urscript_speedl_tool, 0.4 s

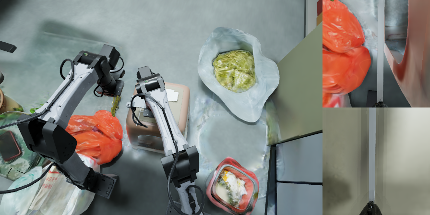R -33 681 255, 0 100 2, 13 -2 99, 0. L -203 650 326, 1 100 6, 98 0 -21, 1. Camera 1199, 0 93 38, 100 0 0

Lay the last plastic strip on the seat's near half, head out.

speedl(in_tool([0.012, -0.012, -0.002, 0.01, -0.01, 1.25]), a=5) # right
rq_move(254) # right
speedl(in_tool([0.000, 0.000, 0.000, 0.00, 0.00, 0.00]), a=5) # left
rq_move(255) # left
